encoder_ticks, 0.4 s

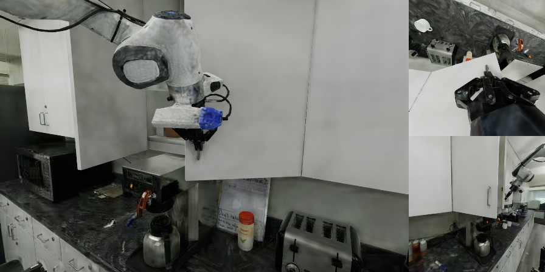R joints 2 -10 -28 -128 33 136 -73, 553 -191 575, 50 24 -83, -43 90 1, 9. Camera 111 -585 688, 76 64 -14, 64 -76 1
2071,1936,1730,595,2420,3599,1213,9

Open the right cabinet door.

2039,1975,1627,661,2463,3444,1004,0
